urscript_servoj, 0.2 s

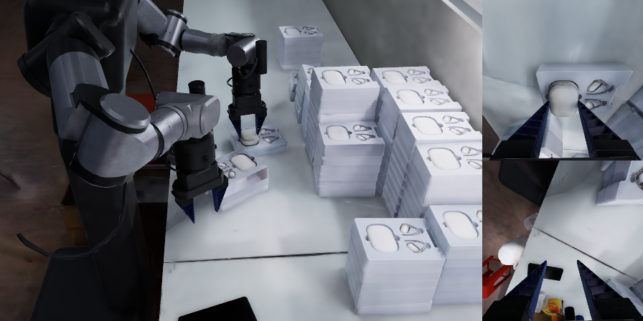R joints -45 -83 62 -138 -62 75 -139, 231 -269 152, 1 1 -100, 86 51 1, 63. L joints -33 35 -26 -87 48 87 -43, 375 188 54, 2 -11 -99, 98 21 0, 57. Camera 266 -1056 935, 5 78 -62, 100 -7 0
servoj([-0.7892, -1.4467, 1.0752, -2.4098, -1.0763, 1.3081, -2.4312]) # right
rq_move(100) # right
servoj([-0.5725, 0.6141, -0.4492, -1.5218, 0.8330, 1.5200, -0.7477]) # left
rq_move(115) # left

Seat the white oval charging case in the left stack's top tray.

rq_move(99) # right
servoj([-0.5674, 0.6171, -0.4496, -1.5163, 0.8333, 1.5121, -0.7401]) # left
rq_move(214) # left
